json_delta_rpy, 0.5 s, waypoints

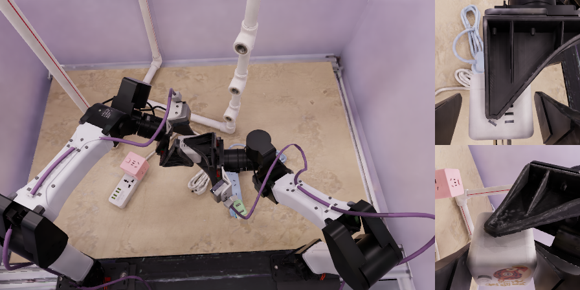R 288 10 222, 3 100 -8, 19 7 98, 58. L 294 5 226, -14 -89 -43, -98 6 19, 86. Camera -9 -49 909, 41 -2 -91, -5 -100 0

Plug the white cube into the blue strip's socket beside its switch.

{"right": {"position": {"x": 0.0, "y": 0.0, "z": -0.1}, "grip": 0.50}, "left": {"position": {"x": 7.3, "y": 50.8, "z": 18.8}, "rotation": {"roll": 0.1, "pitch": 0.4, "yaw": 0.4}}}
